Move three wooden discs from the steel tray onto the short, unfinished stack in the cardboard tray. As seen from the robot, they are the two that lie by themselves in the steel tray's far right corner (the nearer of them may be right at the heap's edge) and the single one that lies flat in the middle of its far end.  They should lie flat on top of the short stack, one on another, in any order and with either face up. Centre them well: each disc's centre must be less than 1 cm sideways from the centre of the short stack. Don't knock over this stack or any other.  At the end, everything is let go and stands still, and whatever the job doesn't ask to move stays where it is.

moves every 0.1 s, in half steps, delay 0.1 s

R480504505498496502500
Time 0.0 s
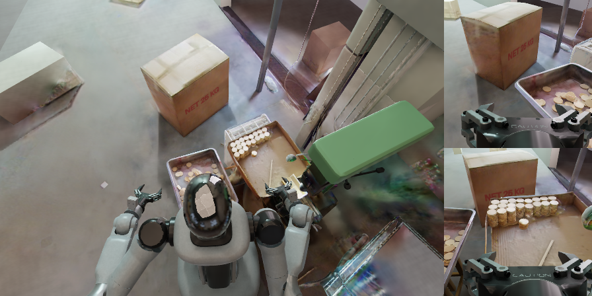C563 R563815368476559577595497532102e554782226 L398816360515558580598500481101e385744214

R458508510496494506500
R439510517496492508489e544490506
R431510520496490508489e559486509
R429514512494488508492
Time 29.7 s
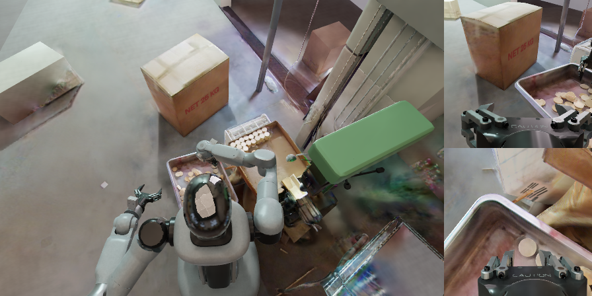C563 R478869412511599510583496444042e547766368 L398816360515558580598500481101e385744214

R504522506
R502516502
R502514500
R500514498
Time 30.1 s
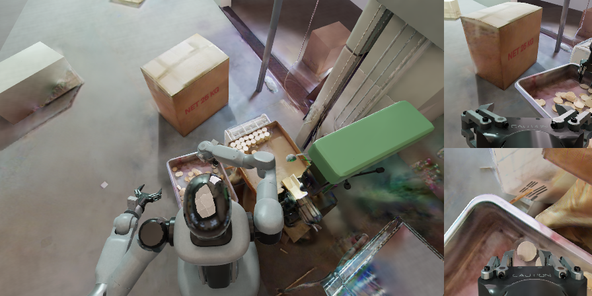C563 R479872413511599510582496443042e547769367 L398816360515558580598500481101e385744214

R500512498
R500512498
R500514500e496516492
R502512498e496516492
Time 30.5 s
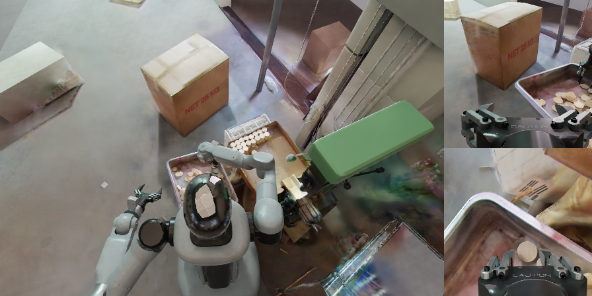C563 R479874413511599510583496444042e546770366 L398816360515558580598500481101e385744214

R500506496498500500485
R500502498498500500485
R500502498498500500490
R498502498500500500495
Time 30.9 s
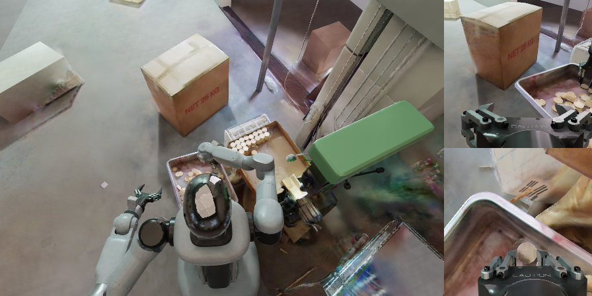C563 R479875413511599509583496444033e546771365 L398816360515558580598500481101e385744214

R498502498500500500495
R498502498500500500495
R500502498500500500505
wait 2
R498490498
R498480496
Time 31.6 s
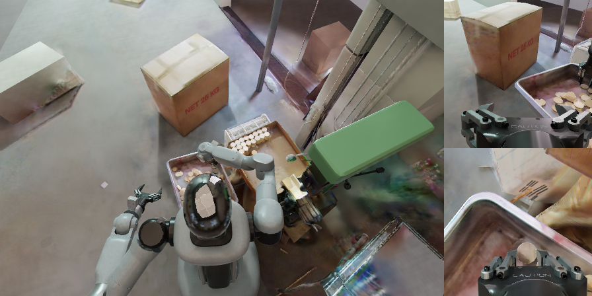C563 R478875413511599509583496444033e546770366 L398816360515558580598500481101e385744214

R496458498500488500500
R496440508500478502500
R495444512500470502500
R497460514500466502500
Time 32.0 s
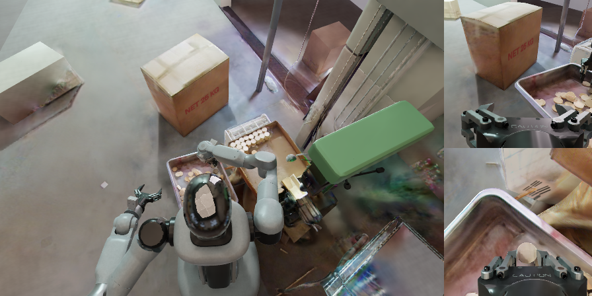C563 R477866412509599510590496456033e549767367 L398816360515558580598500481101e385744214

R499470514500464502500
R503474516502464502500
R503476516502464502500
R503476514500464502500
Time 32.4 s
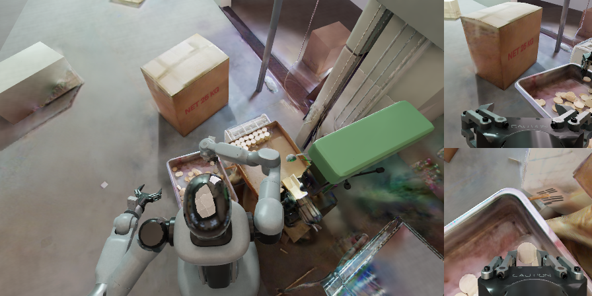C563 R477862413504599511598498482033e552762369 L398816360515558580598500481101e385744214

R503476516500466502500
R503476518502466500500
R505474518502464500500
R505472518500464502500
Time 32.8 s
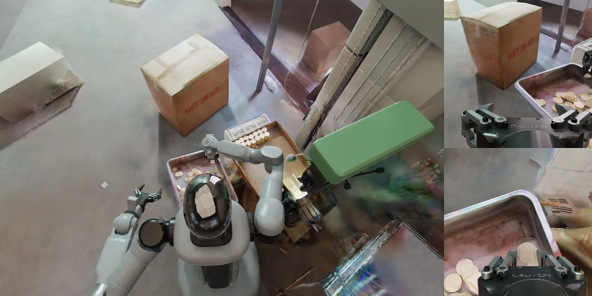C563 R477859415500599510600499510033e555758370 L398816360515558580598500481101e385744214

R511468519500466500500
R513466519500464500500
R519456521500464500500
R529448523500468500500e488326539
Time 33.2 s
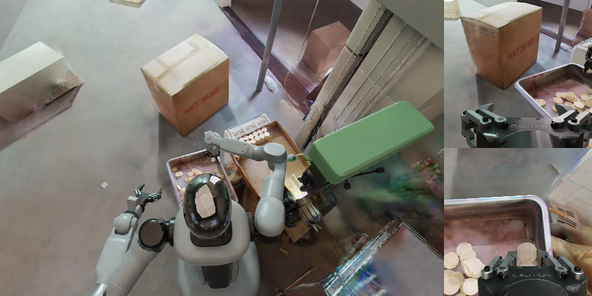C563 R478854416496600507593502536033e557746372 L398816360515558580598500481101e385744214

R556428531502478498500
R578414538504486496500
R590418529502492496500
R599424521502496496500
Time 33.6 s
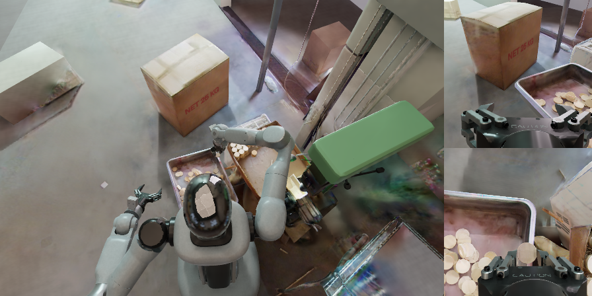C563 R488842420494600505589503546033e556717375 L398816360515558580598500481101e385744214

R593448507500496498500
R584470500498496498500e501424476
R578480494496496498500e497438478
R550484501
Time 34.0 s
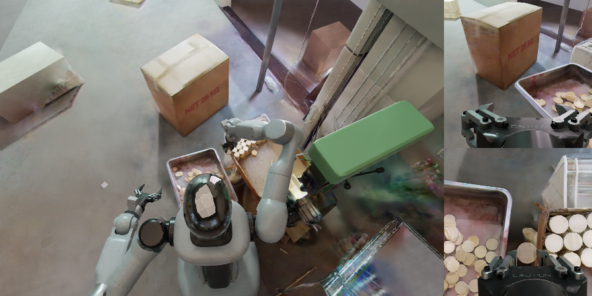C563 R506833419494600502587505549033e557697370 L398816360515558580598500481101e385744214

R550490499500496498500
R560494491496494500500
R576494490496496500500e515472483
R550492497
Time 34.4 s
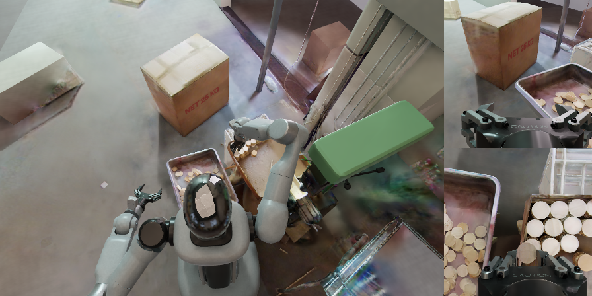C563 R518833417494600499585506552033e559693368 L398816360515558580598500481101e385744214

R546494498498498498500
R546494494496496500500e500480492
R550494495e489476491
R542492502500498498500
